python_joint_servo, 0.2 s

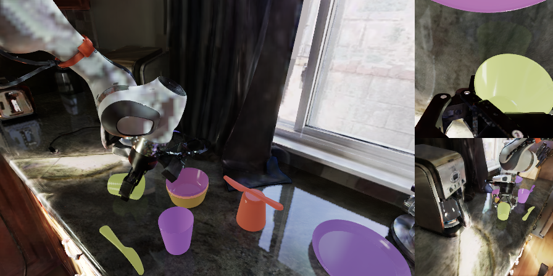R joints 8 10 -6 -131 29 127 -139, 465 96 30, -21 37 -91, -87 -50 0, 75. Camera 213 -407 479, 67 57 -47, 66 -75 1
arm.servo_j([0.143, 0.178, -0.101, -2.293, 0.501, 2.211, -2.420])
arm.gripper.move(0.075)

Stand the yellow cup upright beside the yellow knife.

arm.servo_j([0.149, 0.161, -0.102, -2.299, 0.478, 2.218, -2.394])
arm.gripper.move(0.035)
